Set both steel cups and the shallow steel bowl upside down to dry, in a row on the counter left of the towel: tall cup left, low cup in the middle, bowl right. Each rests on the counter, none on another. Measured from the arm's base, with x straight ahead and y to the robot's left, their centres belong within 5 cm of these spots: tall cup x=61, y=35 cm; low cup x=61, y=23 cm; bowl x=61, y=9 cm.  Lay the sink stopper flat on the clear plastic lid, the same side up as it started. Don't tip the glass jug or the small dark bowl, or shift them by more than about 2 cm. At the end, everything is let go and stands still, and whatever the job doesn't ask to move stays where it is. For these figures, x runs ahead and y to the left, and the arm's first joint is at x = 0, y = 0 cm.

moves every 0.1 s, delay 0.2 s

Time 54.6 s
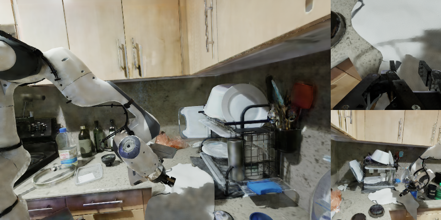C507 R494604419530574560583511445040e397473370

R541504473492521502500
R541505473492521503500
R541506473492521504500
R542507473493521504500
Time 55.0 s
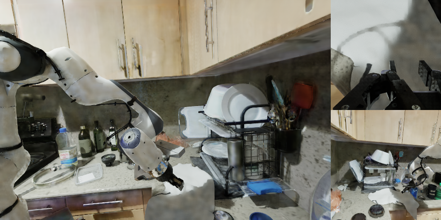C507 R505602410540579546568507427040e399474370

R542507473494521505500
R542507472494521505500
R541507471495521506500
R539507473496520506500
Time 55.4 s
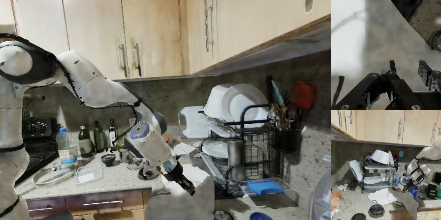C507 R517602400545584529549504413040e404477373

R534507476496518506500
R529507481497515505500
R519508489498510504500
R516508492499508504500
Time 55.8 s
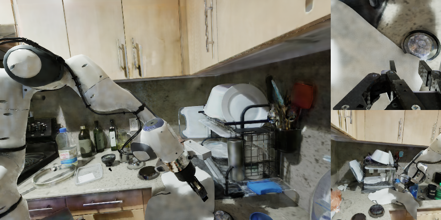C507 R526602392546587517532502405040e408479376

R514507493499506504500
R513506492499506505500
R512506493499505505500
R510506494500504504500
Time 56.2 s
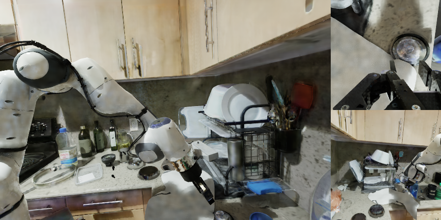C507 R531603389545588511523500403040e410481380

R509506494500504504500
R509506494499503504500
R509506494499503504500
R506505497499502504500
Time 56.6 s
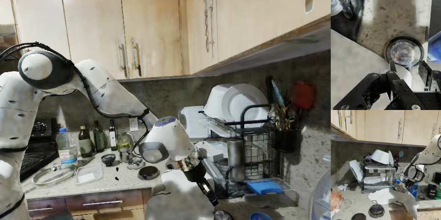C507 R534603387544589508518500402040e412483382

R504506499500501503500e504506511
R502505500e503505510
R501505501
R501505502
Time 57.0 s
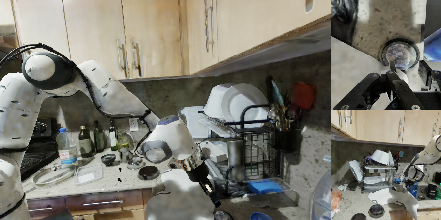C507 R535603385543590506515500401040e413484383

R500505502
R501504501
R501503500
hold
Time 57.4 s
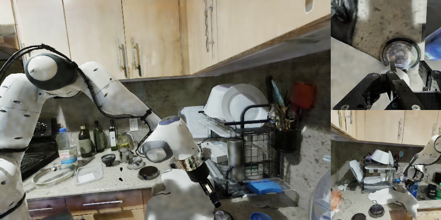C507 R535604386542590506514500401040e413485385

hold
hold
hold
hold
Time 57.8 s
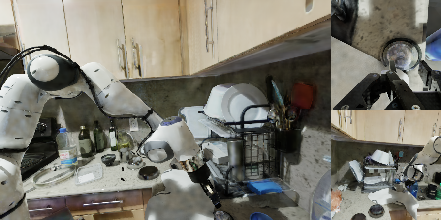C507 R536604386542591507515500401040e413485385

R505510501
R510519501
R511520502
R514523501
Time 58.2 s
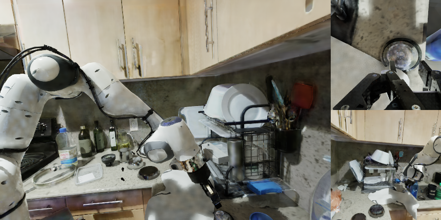C507 R536606386541591507515501401040e415486386

R515522500
R515520500
R513517500e515515507
R511514500e512513506
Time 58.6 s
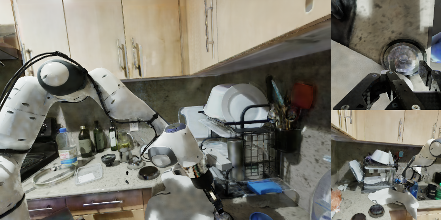C507 R538611386540591507516501401040e418489388

R509512501
R507511501
R506511501
R506511500
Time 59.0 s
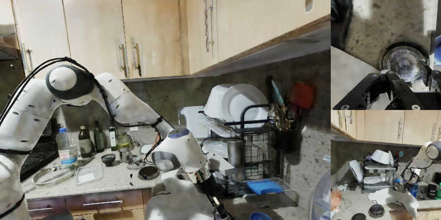C507 R541615386540591507516501401040e421493389

R506508499
R505505498
R505503498
R504501498
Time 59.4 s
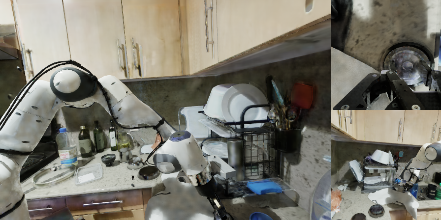C507 R541618387540591507516501401040e423495390

R503501498
R503501498
R502501498
R502500498
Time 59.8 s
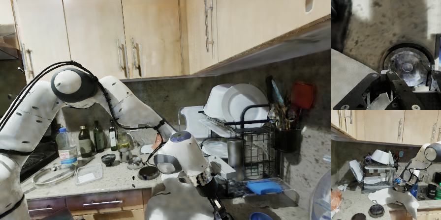C507 R542619387540591507516501401040e424495390

hold
hold
hold
hold
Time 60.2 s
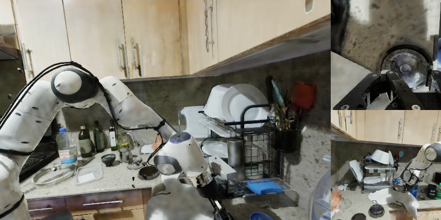C507 R542619386542591507515501401040e424495389

R499500500499500500460
R499500500499500500460
R499500500499500500462
R499500500499500500471
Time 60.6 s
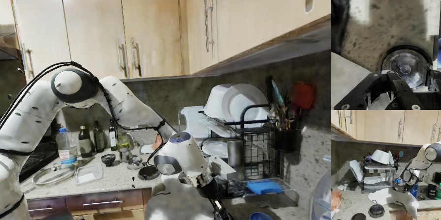C507 R543619386542591507515501401033e424495389

R499500500499500500481
R499500500500500500488
R499500500500500501488
R499500499500500501488
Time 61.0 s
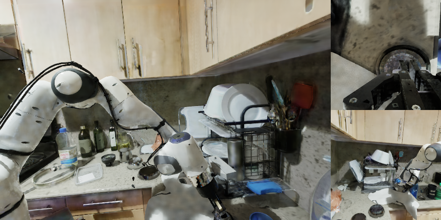C507 R543619387542591507515500401011e424495389

R506498500
R513497501
R517488502
R518479504
R512470507501500501490
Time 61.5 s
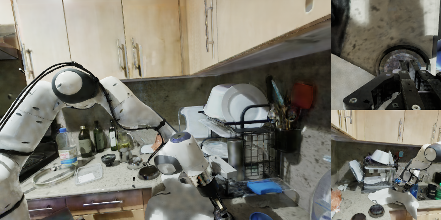C507 R544618386542590506516499401011e424496390

R505463510501498502490
R493462517502494502490
R483461523503491503490
R475461526503488503490
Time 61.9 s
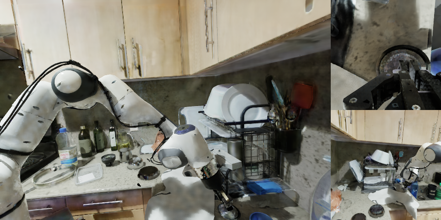C507 R548611387543590505519497402011e423495391

R468462527503485503490
R464463527503484503490
R462463526503483504490
R461463526502482504490
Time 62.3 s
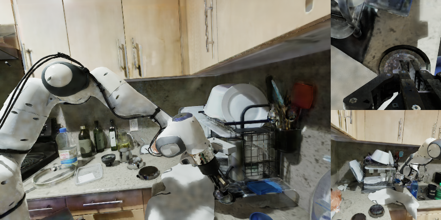C507 R546601395543590510529497404011e417490389

R461463525502482503490
R468472517502487503490
R475482509502491503490
R481491501502495503490
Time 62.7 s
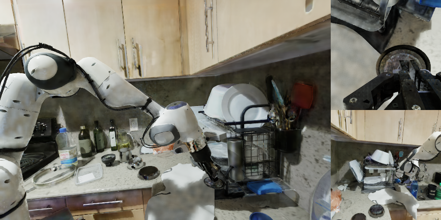C507 R540592403540590517544497410011e411483386

R485496498501497503490
R487497498501498503490
R489496499501498502490
R491494500502498502490
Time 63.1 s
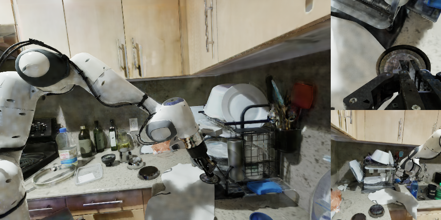C507 R537589405538590519548498412011e408481383

R493495500
R496496500
R498498500
R500501500
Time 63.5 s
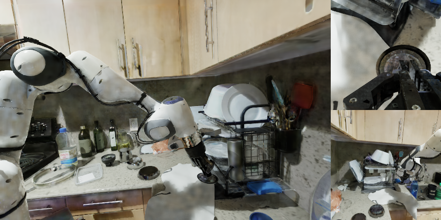C507 R534588405536591521549500413011e406480382

R502502500
R502502500
R503502500
R503502500
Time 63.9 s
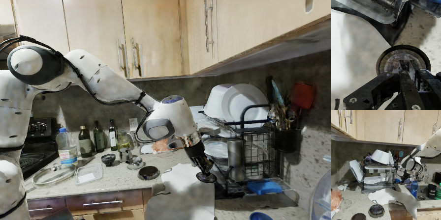C507 R533588405536591521550501413011e406479381

R503502500
R503502500
R503502500
R503502500
R492502509499496499490
R482501519499492499490
R471500527500489499490
R463498530500488499490
R458495531501487499490
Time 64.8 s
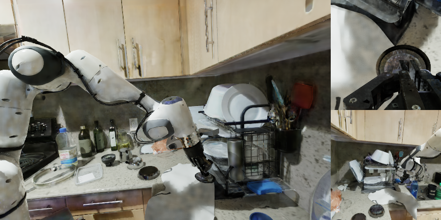C507 R532589407535591522553500415011e405479381

R455492530501487498490
R455492529501487498490
R454492528501487498490
R455493528501487498490
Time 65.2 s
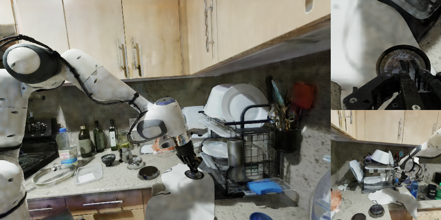C507 R522590418530592526564501423011e401477380

R455493527501487497490
R456493527501487497490
R456494527501487498490
R456494527501487498490
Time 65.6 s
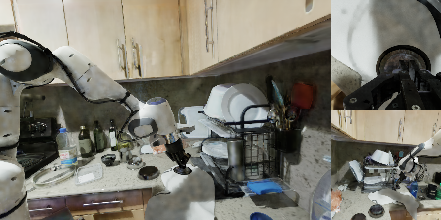C507 R510590427526592530574501433011e396475377

R457494527501487498490
R457494527501487498490
R457494526501487498490
R457495526501487498490
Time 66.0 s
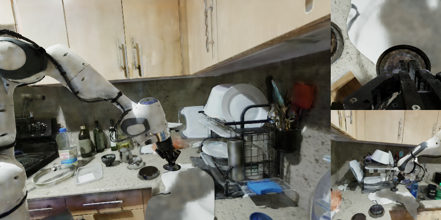C507 R498590436522592534583501444011e392473375

R458495526501487498490
R458495526501487498490
R458495526501487498490
R458495526502487498490
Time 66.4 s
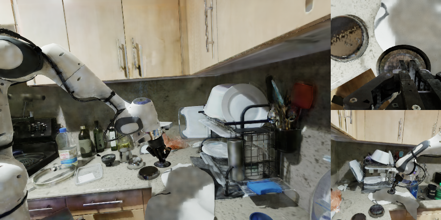C507 R487590446517592537590501456011e389472373

R458495526502487498490
R459495526502487499490
R459495527502488499490
R458496527502488500490
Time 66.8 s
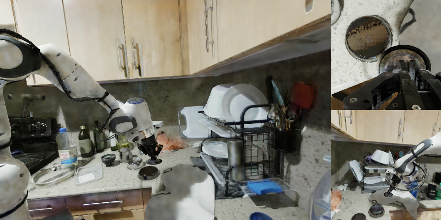C507 R475589455512592538595500470011e386471372

R458496527502488500490
R457497526502488500490
R456497525502488501490
R455499523502489501490
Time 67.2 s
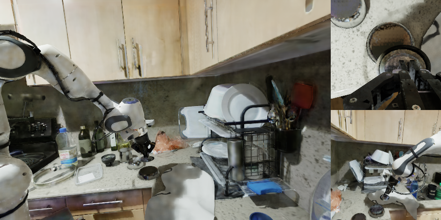C507 R464589464508591540599499483011e384471373

R454501520502490501490
R453503516502491501490
R452505513502492501490
R452506511502493501490
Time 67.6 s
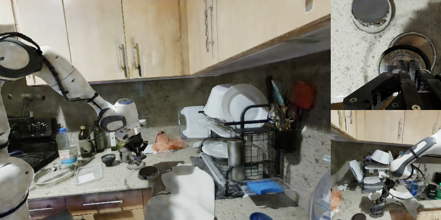C507 R452591472503591540600499496011e383471374

R453507510502493500490
R454508509502494499490
R454508509502494499490
R454508508503495499490
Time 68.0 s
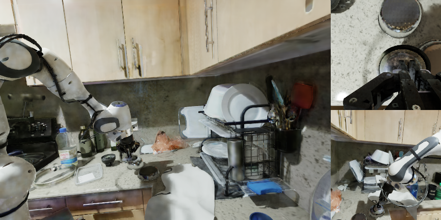C507 R438594477497592540600501505011e381471375

R455508508503495499490
R456509508502495499490
R456509508502494499490
R457510509502494499490
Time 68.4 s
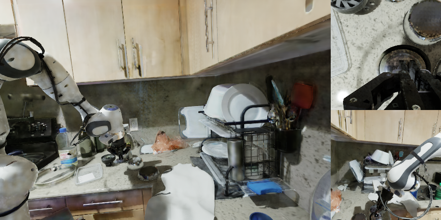C507 R424597480494591540599501513011e379471376

R458511509502495499490
R459513510501495499490
R459514510501495498490
R459515511501495498490
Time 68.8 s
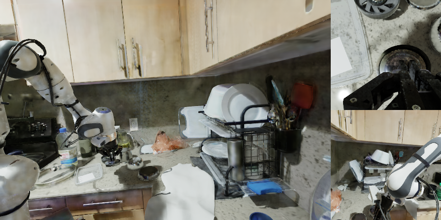C507 R408600484489591540598502522011e377471378

R459515511501495498490
R459515511501495499490
R460515512501495499490
R461514514501495499490
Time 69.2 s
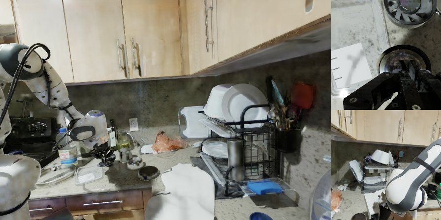C507 R395604487487591539596502528011e375471381

R461514516501495498490
R461514517502495498490
R461515518502495499490
R469517516501496499490
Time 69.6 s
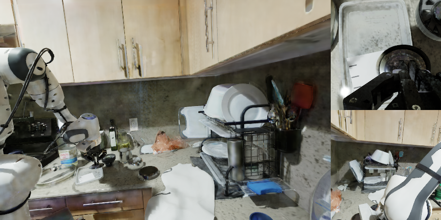C507 R382607489484591538593502535011e373472385

R477519514501497499490
R489521511
R496524509
R501518508
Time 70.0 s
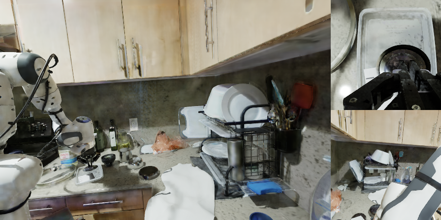C507 R371612492481591537591502541011e371474390

R504512507
R505505507501502499490
R505504505
R505504503501503499528
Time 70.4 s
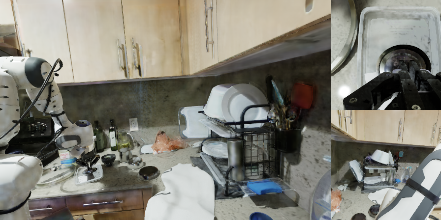C507 R369616493481591537591502542011e371476395

R504504503501502499528
R504504502500502499528
R503502502500501499520
R502491500500501499511
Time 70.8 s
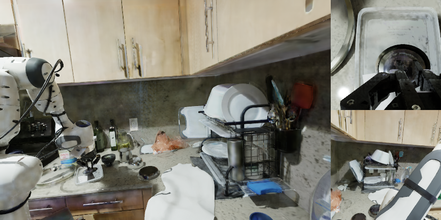C507 R370617494482591538591501541024e371477396

R502479498
R504467491500501500540
R505457483500501501540
R504450471499501502540
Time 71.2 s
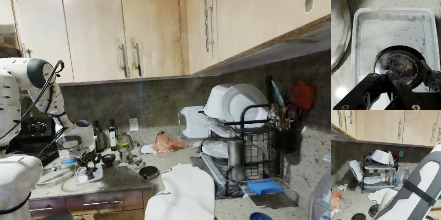C507 R372616495484591538591499541040e371476395

R503446461498501503537
R503445455498501503529
R504445452498501503520
R502460458498501503511
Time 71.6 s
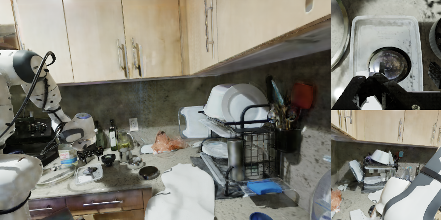C507 R375604494485590540591497541072e371472385

R500476466497501502500
R497490473497501502500
R496498479496501502500
R496501483496501502500
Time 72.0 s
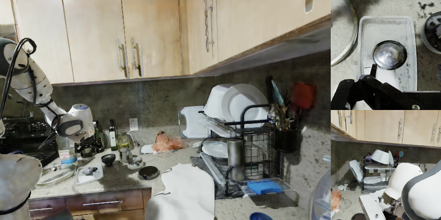C507 R377592487484590541591498541088e371469370

R496500485496501502500
R498498487
R499496491
R499496495
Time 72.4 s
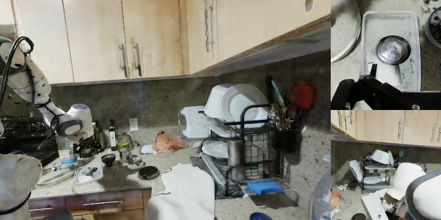C507 R376593485483591539591500541088e371469367

R499497498
hold
hold
R499502502
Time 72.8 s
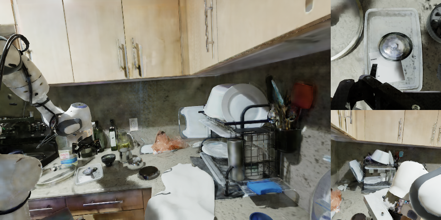C507 R376591482483591538592501540088e370469364

R499502502
R499502502
R500502502
R500502502
R501502502
R501502502
R501502502
R500501502
R500500503
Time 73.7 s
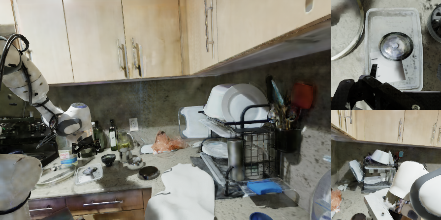C507 R376592482482591538591501540088e370469364

R500499503
R501499503
R501499503
R501499503
R501500502
hold
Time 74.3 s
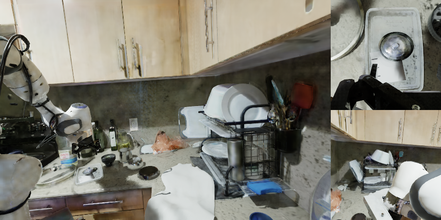C507 R376592482482591538591501540088e370469365

hold
hold
hold
hold
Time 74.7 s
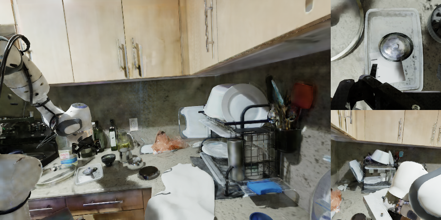C507 R376592483482591538591501540088e371469365

done
